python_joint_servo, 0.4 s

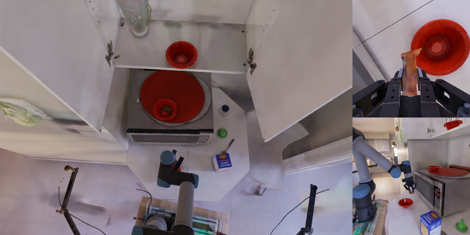R joints -178 -93 136 -141 -92 110, 391 137 153, 15 -3 -99, -94 32 -15, 21. Camera 140 55 1596, 36 7 -93, 19 -98 0
arm.servo_j([-3.114, -1.631, 2.382, -2.466, -1.601, 1.921])
arm.gripper.move(0.021)

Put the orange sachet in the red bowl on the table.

arm.servo_j([-3.118, -1.577, 2.592, -2.700, -1.607, 1.915])
arm.gripper.move(0.000)
